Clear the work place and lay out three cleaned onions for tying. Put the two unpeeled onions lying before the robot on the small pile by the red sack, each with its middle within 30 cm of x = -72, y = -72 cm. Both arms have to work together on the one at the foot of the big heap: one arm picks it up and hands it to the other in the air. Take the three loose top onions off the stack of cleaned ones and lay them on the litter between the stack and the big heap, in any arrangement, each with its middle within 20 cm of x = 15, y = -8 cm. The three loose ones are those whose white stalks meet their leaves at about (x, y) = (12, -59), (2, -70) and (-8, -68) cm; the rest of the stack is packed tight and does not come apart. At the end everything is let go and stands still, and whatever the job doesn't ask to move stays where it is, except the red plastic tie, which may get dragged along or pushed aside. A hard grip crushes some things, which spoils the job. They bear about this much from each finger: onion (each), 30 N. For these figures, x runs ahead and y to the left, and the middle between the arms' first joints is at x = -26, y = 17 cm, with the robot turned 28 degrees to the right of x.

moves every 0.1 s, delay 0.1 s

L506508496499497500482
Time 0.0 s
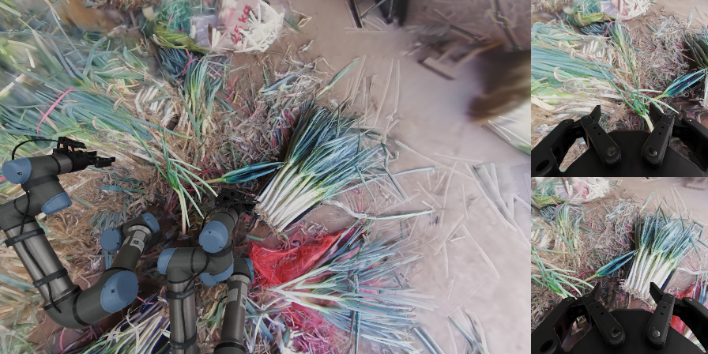C578 R481720278514586549596501471088 L329725325517588545595498469088

L513516492498494501482
L525531485496487501484
L532539481495484502500
L540548477494480502500
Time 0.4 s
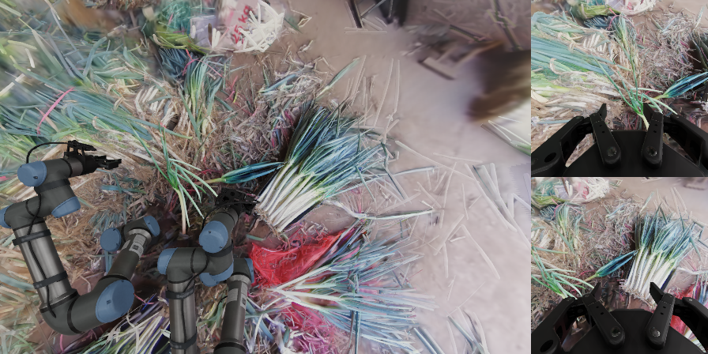C578 R481720278514586549596501471088 L336735321510590543598498482070

L542550476494479503500
L543553475494478502500
L542553475494478502500
L539556477494479502500
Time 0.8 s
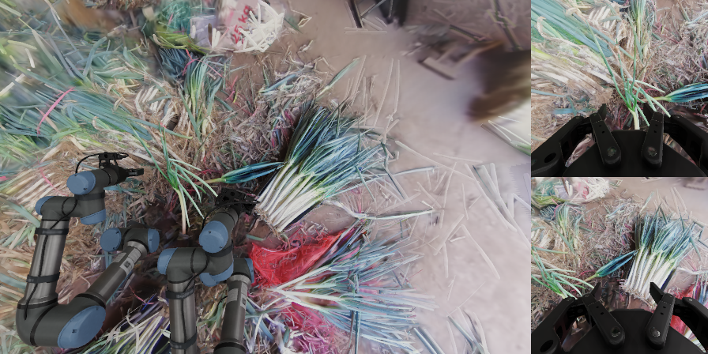C578 R481720278514586549596501471088 L352753312496593536600500509070

L538558479494480502500
L532563484495482502500
L529565487495484502500
L519569493496487502500
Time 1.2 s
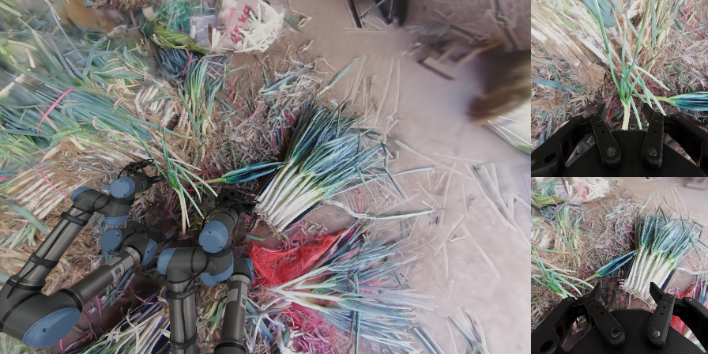C578 R481720278514586549596501471088 L364776305486595528595504532070

L514570497497489501500
L503566504498493501500
L498561508499496500500
L494545509
